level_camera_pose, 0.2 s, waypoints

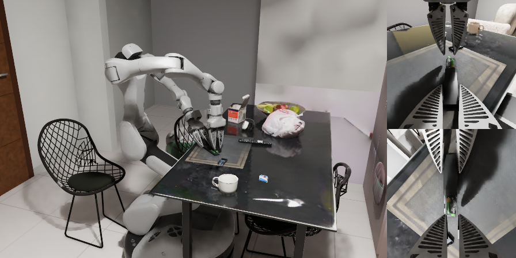R 131 757 1796, 5 99 -11, 87 1 49, 25. L 69 793 1899, 39 57 -72, -88 0 -47, 35. Camera 813, 0 34 94, 100 0 0
R533689699505599489587501549025 L517698725539557428412500453035

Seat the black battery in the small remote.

R535689696491598517588500548026 L517698725539557428412500453028
